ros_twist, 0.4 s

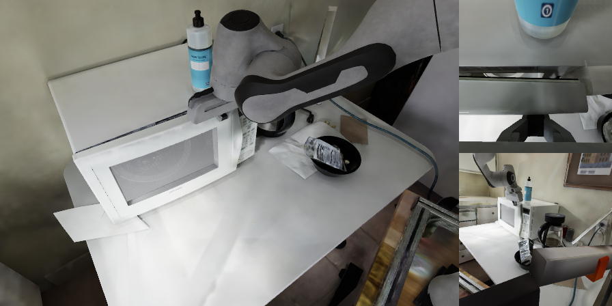R 662 224 297, 26 -3 -97, -8 -100 1, 0. Camera 195 552 764, 54 -41 -73, -60 -80 0

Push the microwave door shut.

twist: {linear: {x: 0.000, y: -0.001, z: 0.000}, angular: {x: 0.00, y: 0.00, z: 0.00}}
gripper: {position: 0.000}
